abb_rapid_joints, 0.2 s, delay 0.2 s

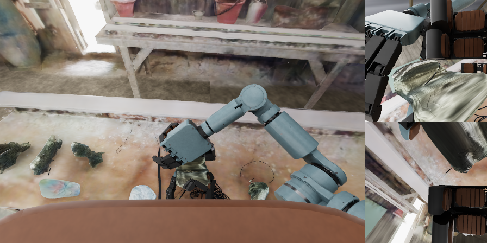R joints 150 -110 56 46 -112 83 -127, 396 -7 167, 86 -3 -51, 12 -96 26, 143, tips -78 -44 123, -125 -203 93, -99 -215 88, -14 -82 62, 6 -92 53. L joints -78 -91 -56 89 -68 -43 21, 301 -33 100, 96 2 27, 1 -100 2, 90, tips -81 61 117, -95 166 113, -65 166 113, -12 82 60, 8 92 52. Torso joints 171. Base. Head 0 50. Camera 59 -1 679, 64 0 -77, 0 -100 0
T_ROB_R: MoveAbsJ [150.2,-110.0,56.2,46.4,-111.9,82.5,-127.0], vmax, fine, tool0;
T_ROB_R: g_MoveTo 142.6;
T_ROB_R: Set_thumb [-77.9,-43.8,123.3];
T_ROB_R: Set_index [-124.6,-202.7,92.7];
T_ROB_R: Set_middle [-99.2,-215.1,88.5];
T_ROB_R: Set_ring [-14.2,-81.8,61.9];
T_ROB_R: Set_little [5.5,-92.0,53.0];
T_ROB_L: MoveAbsJ [-77.5,-90.7,-55.6,89.5,-67.7,-43.3,21.3], vmax, fine, tool0;
T_ROB_L: g_MoveTo 90.5;
T_ROB_L: Set_thumb [-81.2,60.8,116.6];
T_ROB_L: Set_index [-94.8,166.4,113.4];
T_ROB_L: Set_middle [-65.4,166.3,112.9];
T_ROB_L: Set_ring [-12.0,81.8,59.6];
T_ROB_L: Set_little [8.2,91.5,52.2];
Set_torso [171.4];
Set_base [0.0,0.0,0.0];
Set_head [0.0,50.0];

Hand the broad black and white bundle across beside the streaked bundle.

T_ROB_R: MoveAbsJ [150.6,-109.9,56.9,45.3,-111.0,83.1,-126.4], vmax, fine, tool0;
T_ROB_R: g_MoveTo 144.8;
T_ROB_R: Set_thumb [-77.8,-43.9,123.3];
T_ROB_R: Set_index [-124.3,-202.2,93.2];
T_ROB_R: Set_middle [-98.9,-214.7,88.9];
T_ROB_R: Set_ring [-14.2,-81.7,61.6];
T_ROB_R: Set_little [5.5,-91.9,52.8];
T_ROB_L: g_MoveTo 41.7;
T_ROB_L: Set_thumb [-81.6,60.9,116.6];
T_ROB_L: Set_index [-94.7,166.3,113.4];
T_ROB_L: Set_middle [-65.6,166.8,112.8];
T_ROB_L: Set_ring [-12.0,81.8,59.7];
T_ROB_L: Set_little [8.2,91.4,51.7];
